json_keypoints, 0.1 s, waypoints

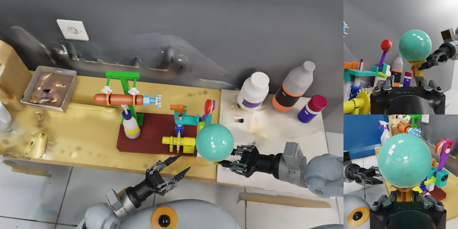R 315 -202 199, 50 70 -50, 78 -62 -10, 32. L 325 -96 174, 34 -93 15, -93 -32 18, 50. Camera 84 -4 991, 45 -10 -89, -23 -97 0
{"right": {"points": [254.6, -285.9, 259.4, 294.8, -185.3, 201.6, 335.1, -217.8, 196.5]}, "left": {"points": [283.5, 15.5, 156.0, 292.0, -106.8, 180.0, 357.1, -84.8, 167.6]}}

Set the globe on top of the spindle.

{"right": {"points": [254.9, -285.4, 258.1, 309.1, -192.8, 203.5, 324.7, -205.2, 201.6]}, "left": {"points": [279.9, -5.8, 154.0, 277.2, -128.3, 178.0, 342.8, -113.2, 163.4]}}
